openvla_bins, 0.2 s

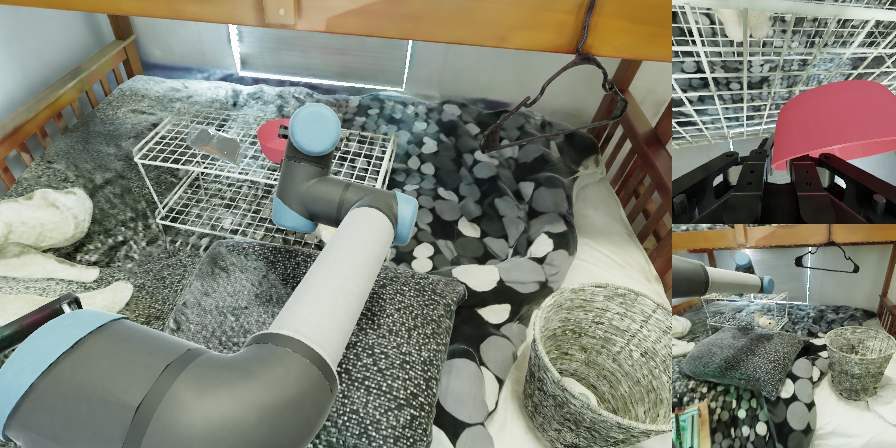R -56 -177 911, -9 -13 99, -97 -20 -12, 9. Camera 938, 1 -71 -71

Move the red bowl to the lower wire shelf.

128 128 127 128 127 128 0
